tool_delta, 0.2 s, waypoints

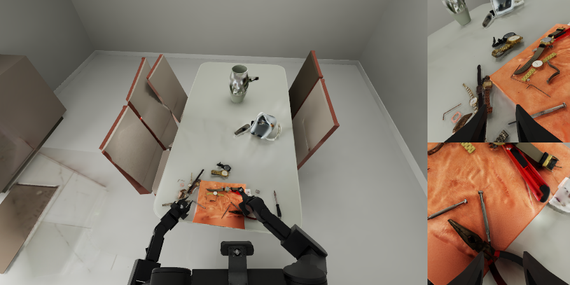R 133 1138 476, -24 91 35, 84 1 55, 37. L -176 1106 501, 53 27 80, 71 38 -59, 29. Camera 1200, -3 77 64, 100 3 0

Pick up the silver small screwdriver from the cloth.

R513487515502498492501 L497495501494501510501
